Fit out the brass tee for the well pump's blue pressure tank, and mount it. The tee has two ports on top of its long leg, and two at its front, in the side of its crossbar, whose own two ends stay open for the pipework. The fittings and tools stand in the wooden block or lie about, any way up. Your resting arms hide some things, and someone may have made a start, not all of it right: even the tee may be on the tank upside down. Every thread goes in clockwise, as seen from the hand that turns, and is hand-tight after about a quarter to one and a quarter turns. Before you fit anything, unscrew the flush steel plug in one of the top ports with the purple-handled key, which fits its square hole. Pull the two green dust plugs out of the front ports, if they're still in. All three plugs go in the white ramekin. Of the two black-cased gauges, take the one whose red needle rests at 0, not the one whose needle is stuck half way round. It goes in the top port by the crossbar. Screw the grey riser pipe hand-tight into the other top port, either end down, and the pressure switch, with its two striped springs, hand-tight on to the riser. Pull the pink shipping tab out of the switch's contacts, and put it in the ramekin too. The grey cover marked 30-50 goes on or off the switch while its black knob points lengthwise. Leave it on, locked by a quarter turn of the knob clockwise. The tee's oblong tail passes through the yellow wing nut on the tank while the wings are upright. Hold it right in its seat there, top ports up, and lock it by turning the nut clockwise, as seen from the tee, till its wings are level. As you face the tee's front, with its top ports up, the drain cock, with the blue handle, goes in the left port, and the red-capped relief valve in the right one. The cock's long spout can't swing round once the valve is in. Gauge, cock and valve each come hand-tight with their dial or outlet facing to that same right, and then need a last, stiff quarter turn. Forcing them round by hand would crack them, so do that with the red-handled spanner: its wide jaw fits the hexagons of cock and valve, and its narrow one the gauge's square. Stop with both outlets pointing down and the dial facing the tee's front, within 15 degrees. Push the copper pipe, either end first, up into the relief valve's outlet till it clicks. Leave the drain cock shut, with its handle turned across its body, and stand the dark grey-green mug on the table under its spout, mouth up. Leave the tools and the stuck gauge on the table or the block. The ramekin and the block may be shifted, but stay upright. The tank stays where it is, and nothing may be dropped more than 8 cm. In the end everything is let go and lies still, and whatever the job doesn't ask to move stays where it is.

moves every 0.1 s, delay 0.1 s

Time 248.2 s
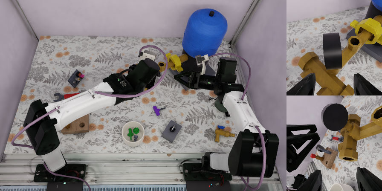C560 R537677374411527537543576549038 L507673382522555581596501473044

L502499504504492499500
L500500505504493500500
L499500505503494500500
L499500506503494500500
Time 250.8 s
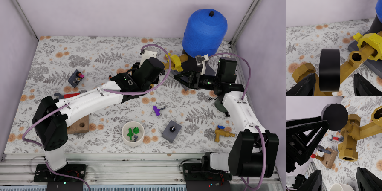C560 R537677374411527537543576549038 L510675388518549586598497482044

L499510509499502502500
L500510508498502502500
L500510508498502502500
L500509507498502502500
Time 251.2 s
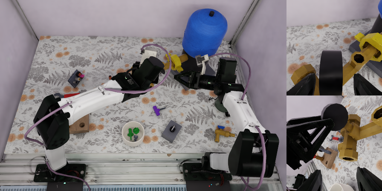C560 R537677374411527537543576549038 L509676390517549586598497482044

L499507506499502502500
L499504505
L500502504
L499503504
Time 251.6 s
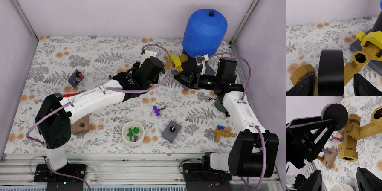C560 R537677374411527537543576549038 L510677391517549585598498482044

L499503503
L499504503
L500503502
L501503500499501500460
